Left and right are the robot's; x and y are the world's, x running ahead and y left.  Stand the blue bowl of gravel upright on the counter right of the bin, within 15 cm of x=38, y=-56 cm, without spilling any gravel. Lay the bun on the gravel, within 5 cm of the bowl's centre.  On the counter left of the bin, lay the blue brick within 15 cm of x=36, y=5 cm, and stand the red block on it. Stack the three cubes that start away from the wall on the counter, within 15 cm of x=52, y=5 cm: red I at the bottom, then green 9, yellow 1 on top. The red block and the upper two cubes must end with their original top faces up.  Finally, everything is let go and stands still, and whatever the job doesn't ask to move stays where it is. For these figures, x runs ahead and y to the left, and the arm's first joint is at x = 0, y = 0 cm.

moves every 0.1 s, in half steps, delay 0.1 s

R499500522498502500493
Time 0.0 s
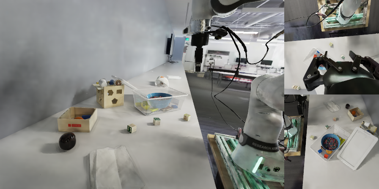C517 R569519417513599503467507406088e665454358

R499500546498504502493
R496502574494512504486
R494502596492518506492
R493504610490524506485
R491506614488526506492
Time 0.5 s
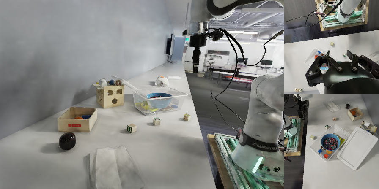C517 R569520424510599498460502408071e662453360

R487510614486528508485
R483512610486528508492
R478514607484528510485
R478516605484528512492
R476520603486528514485
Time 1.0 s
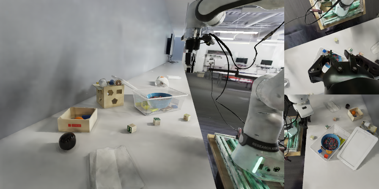C517 R569524443504599489444493418050e652448367

R476524603486530514492
R476528601486530514488
R474532601488530514495
R474538601488528516500
R472542599490528516500
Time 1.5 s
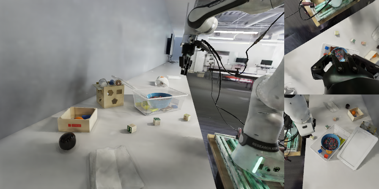C517 R565530460491598481428480433033e639445376

R472550595490528516500
R472554591492528516500
R478540569494520512500
R479540556496518510500
R479538544496516510500
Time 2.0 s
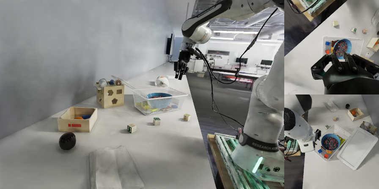C517 R562539472480595478421471446033e629444383

R479536540498514510500
R485530534498510508500
R487528526500508508500
R488524520500506506500
R488520516500504506500
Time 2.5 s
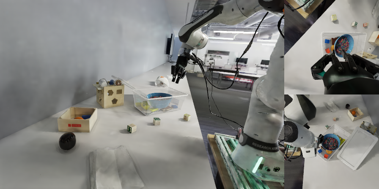C517 R559546476475594478418467453033e623445387

R492520512
R492520510
R492520510
R492520508502502506500
R494516508502502506500
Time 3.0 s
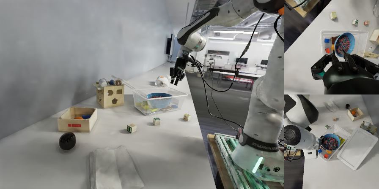C517 R557549477474594478417467455033e621445389

R496510506
R496506504
R498502504
R498500504
hold
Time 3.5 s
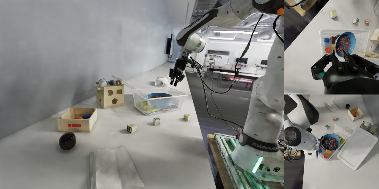C517 R557551478473594478417466455033e620446389

hold
hold
hold
hold
hold
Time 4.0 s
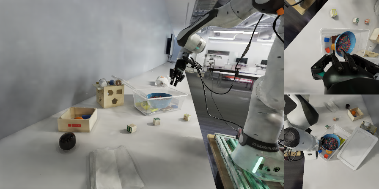C517 R557551478472594479418465455033e620446389

hold
R494518496
R490538494
R486560490
R484576488
R486564492
R484558494
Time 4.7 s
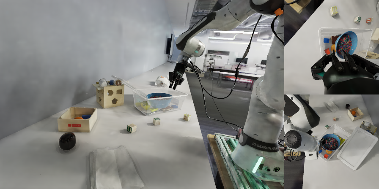C517 R556558477470593479418464456033e618446390

R482550494
R482544494
R484536494
R486532496
R486526496
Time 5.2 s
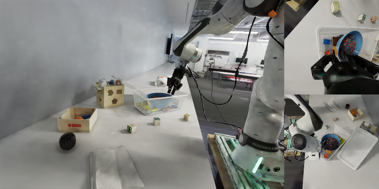C517 R554566475471593479418464456033e614447392

R486524496
R486524496
R486524496
R486524496
R488520496
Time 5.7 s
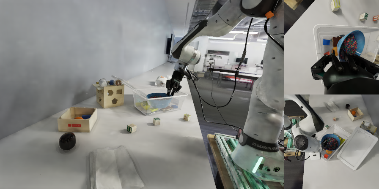C517 R553570475471593479418464456034e612448393

R490516498
R490510500
R492506500
R492504500
R492504500
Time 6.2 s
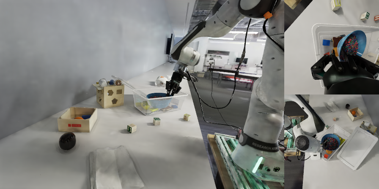C517 R552572474471593479418464456034e610448394

R492504500
R494504502
R498502502
hold
R500498504
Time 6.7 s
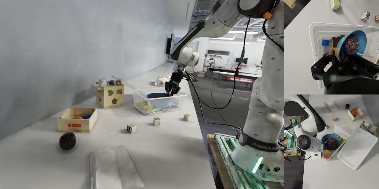C517 R551572474471593479418465455034e610448394

R500496504
R500496504
hold
hold
hold
hold
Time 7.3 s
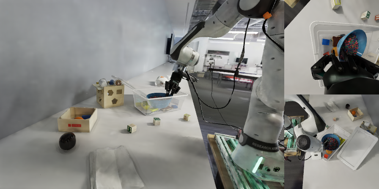C517 R551572475471594479418465455034e610448394

hold
R500500498500500498466
R500500498500500498466
R502500498500502498469
R502500500500502498480
R504500500500502498490
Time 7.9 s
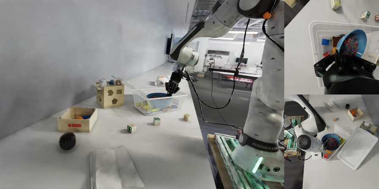C517 R551572474471594479418465455007e609448394

hold
hold
hold
hold
hold
hold
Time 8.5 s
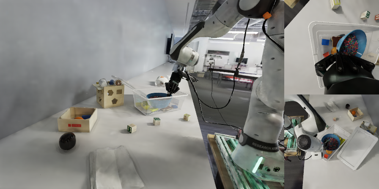C517 R551572474471594479418465456003e609448394

hold
R502482502
R502462502
R500436504
R498412502
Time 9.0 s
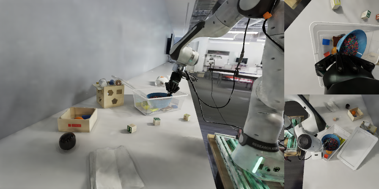C517 R552571475474594480417467456003e610448394

R502384512498498506497
R507362522496498510497
R517362538496498512497
R525372549496498512497
R533394557496498512497
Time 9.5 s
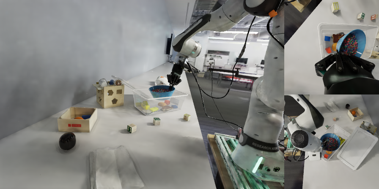C517 R555557481474595481416468456003e614447392

R533412561496496510497
R533428565498494510497
R530438571498492510497
R528448577498492510497
R524454579498490512497
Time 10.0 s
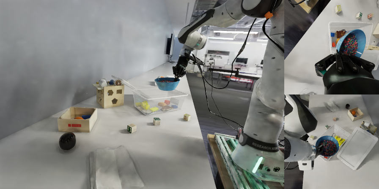C517 R565545493473594481415467458003e615448395

R520460584498490514497
R518464586498490516497
R518470588498490516497
R518474590498490516497
R518480590498490516497
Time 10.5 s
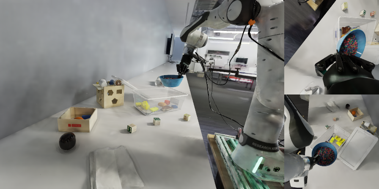C517 R574542507472594481416467458003e609452404

R518484590498490516497
R518492590498490516497
R516498590500490516497
R514508588500490516497
R512516586500490518497
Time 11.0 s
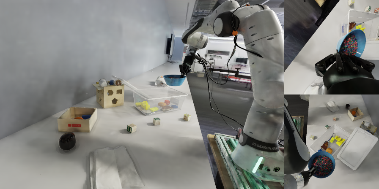C517 R584544522471594481416466459003e605461416

R508526580500490518497
R508532576500490518497
R504542568500490518497
R499548560500490520497
R493556550500490520497
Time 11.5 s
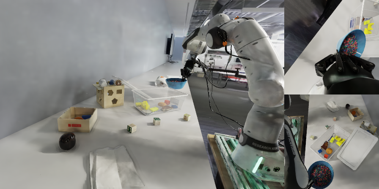C517 R591554534470594481416465459004e604471429

R489560542500490520497
R483562532500490520497
R477556527502490520497
R475540523504492520497
R473530523506494518497
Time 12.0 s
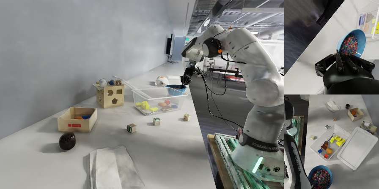C517 R594569538470593477417463458004e605481437

R472518521506494518497
R472510519508494518497
R472504517506496520497
R474502517506496520497
R474502515506496520497
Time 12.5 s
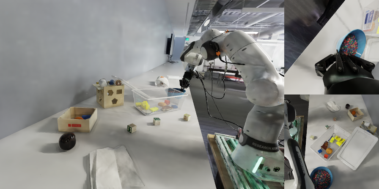C517 R593576539470593477417463458003e604484439

R476506515506496518497
R476512515506496518497
R476516513506496518497
R476516513506496516497
R476512513506496516497
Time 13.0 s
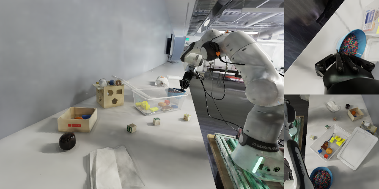C517 R593577539469592478418462457003e605484439

R476508511506496516497
R474506511506496516497
R476506511506496516497
R476506511506496516497
R480504508504498514497
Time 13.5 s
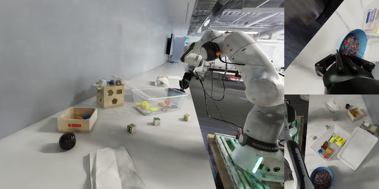C517 R592578540467592478419461456003e605485439

R488500504502498510497
R492500502
R494500502
R496500500
hold
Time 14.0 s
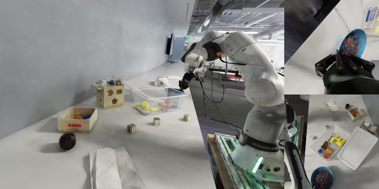C517 R590579541462590479422457455003e606485440

hold
hold
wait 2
R500500498500500498524
R500500498500502498524
R500500498500502498522
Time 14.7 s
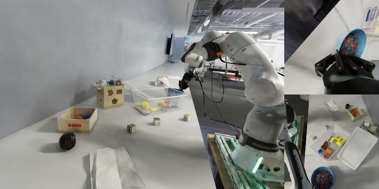C517 R590579541462590479422457454010e606485440

R506500500500502498512
R508498500
R508498500
R508498500
R506498498
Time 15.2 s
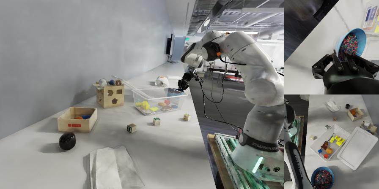C517 R589579541462590480422457454027e606485440

R504500498
hold
hold
hold
R508478502
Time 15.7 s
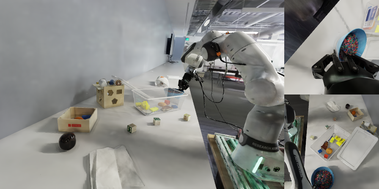C517 R590579541462590480422457455027e606485440

R516458508
R522430507
R524410503
R508406480498500496510
R489412456498504494510
R469428435498506490515
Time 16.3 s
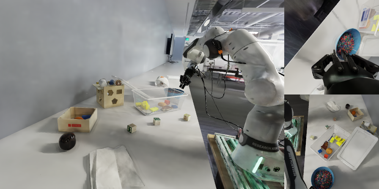C517 R593567543462591483420459456033e607481437

R454444417498510488507
R448460413502512486512
R448468411504512486506
R450474409504514488511
R452476409504514488506
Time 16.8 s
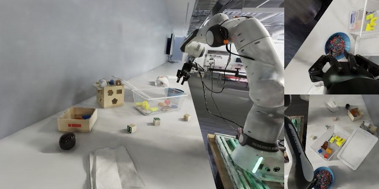C517 R583558532468594486415465461051e603468424

R454478409504514488511
R454480411504514488506
R452482411504514488511
R452482413504514488506
R452484415504514488512
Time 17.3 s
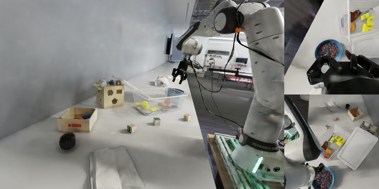C517 R573555518474596491409473469066e602457410

R452486417504514488507
R454490421506514486512
R454492423506514486506
R454496425506514486505
R452500425504516488500
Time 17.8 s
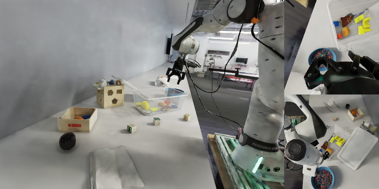C517 R562555504482598495404481478082e606451399

R452504427504516488500
R452508429504514488500
R452516433504514486500
R453522437504514486500
R457532443504514486500
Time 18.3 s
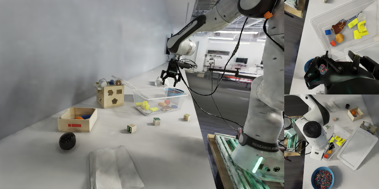C517 R551558489490599496401489487082e609448393

R461540451504514486500
R477528469504510490500
R486532482504510490500
R490536492504508490500
R492538498504508490500
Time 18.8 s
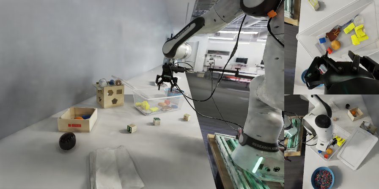C517 R544565479495600497400495495082e607448391

R492534502504504492500
R494532506506502492500
R496528510504502494500
R498524512504502494500
R498522512
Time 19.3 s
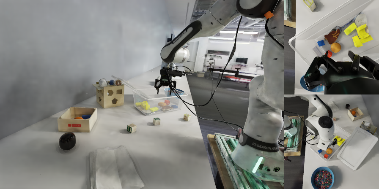C517 R543571477498600498400498497082e604449392

R496520512
R496520512
R494520510
R494516510
R494510510
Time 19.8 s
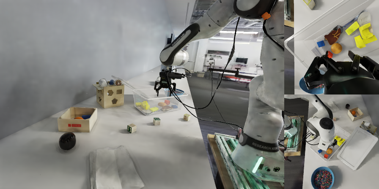C517 R543575477499600498400499498082e602450392

R494506512
R494502512
R494500512
R494500510
R494500510
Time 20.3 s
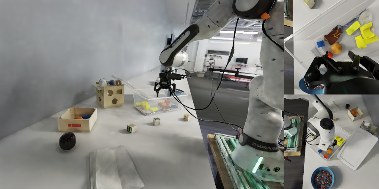C517 R543576477500600499400500497082e601450392

R494500510
R496500508
R498500504
hold
hold
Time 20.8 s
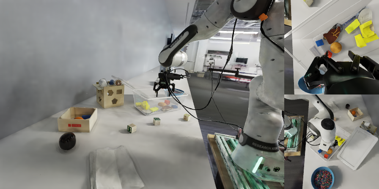C517 R542576478500600500400500498082e600451393

R504498498
R504498498
R502498496
R502498496
R500498496
R502498496
R502498496
R504514494
R504530494
R506546492
R506554496
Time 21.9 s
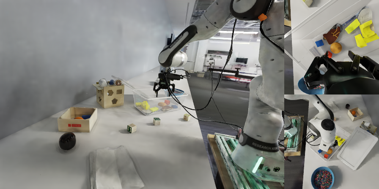C517 R542577478500600498400500499082e600451393

R504554500
R504546506
R502540508
R502532508506496502500
R502530508506496502500
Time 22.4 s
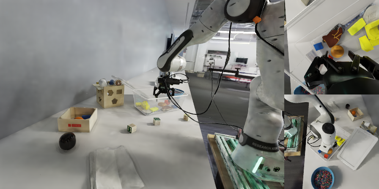C517 R543584477501600497400501499082e596453395

R502528506504496502500
R502528506
R502526508
R502520508506498502500
R500514508506498502500
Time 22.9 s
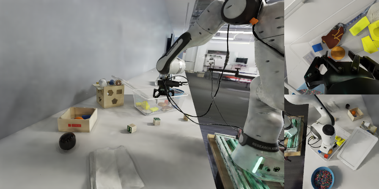C517 R543588477501600497400501499082e594454396

R500510508506498502500
R500508506504498502500
R500508506504498502500
R502508506504498502500
R502508506
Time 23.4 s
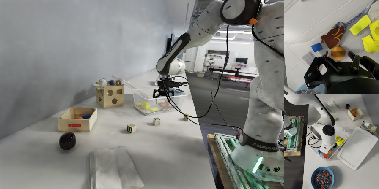C517 R543589477501600498400501499082e593455396

R502506502
hold
hold
hold
hold
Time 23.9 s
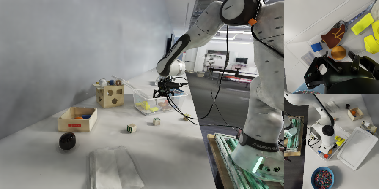C517 R543590478500600499400500499082e593455396

R500498500500500502460
R500498500500500502460
R500498500500500500460
R502498498500500500460
R502498498500500500460
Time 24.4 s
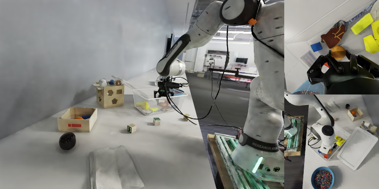C517 R543590478500600499400500498062e593455396

R502498498500500500460
R502498498500500500460
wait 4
R502474500
R500450500
R504404506
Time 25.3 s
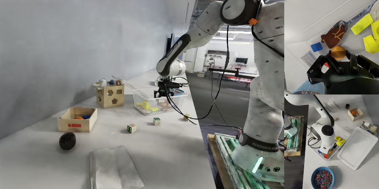C517 R543589478499600499400499498062e594454396

R510366508
R523342523
R531332535498504496490
R541356551498504494490
R547386563498506492490
